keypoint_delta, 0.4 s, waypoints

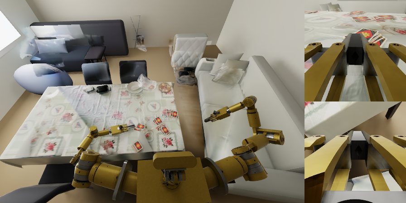R 496 1019 564, -47 88 10, 43 13 90, 0. L -218 1174 589, 91 21 35, 35 2 -94, 0. Camera 1201, -1 79 62, 100 1 0

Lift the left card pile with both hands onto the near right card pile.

R500500500 L497499509502500494503500495
